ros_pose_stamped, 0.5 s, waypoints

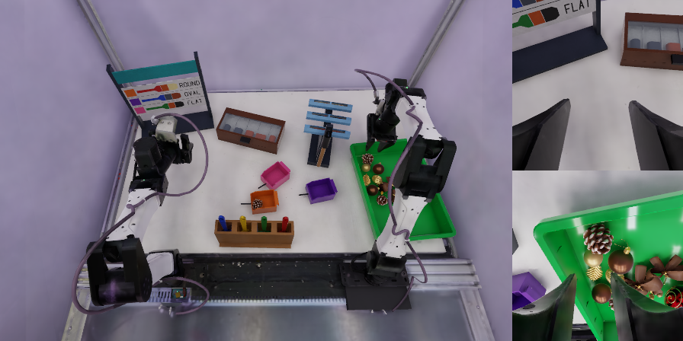R 409 -358 106, 15 4 -99, -12 -99 -5, 36. L 379 291 195, 93 -19 -30, -21 -98 0, 64. Camera -157 29 973, 48 2 -88, 0 -100 -3
right_pose: {position: {x: 0.4089, y: -0.3577, z: 0.1057}, orientation: {x: -0.995, y: 0.061, z: -0.076, w: 0.023}}
right_gripper: {position: 0.0358}
left_pose: {position: {x: 0.3793, y: 0.2907, z: 0.1945}, orientation: {x: 0.802, y: -0.084, z: 0.588, w: 0.060}}
left_gripper: {position: 0.0637}

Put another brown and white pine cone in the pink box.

right_pose: {position: {x: 0.4036, y: -0.3611, z: 0.1070}, orientation: {x: -0.996, y: 0.066, z: -0.058, w: 0.016}}
right_gripper: {position: 0.0368}
left_pose: {position: {x: 0.3791, y: 0.2906, z: 0.1946}, orientation: {x: 0.802, y: -0.084, z: 0.588, w: 0.060}}
left_gripper: {position: 0.0643}
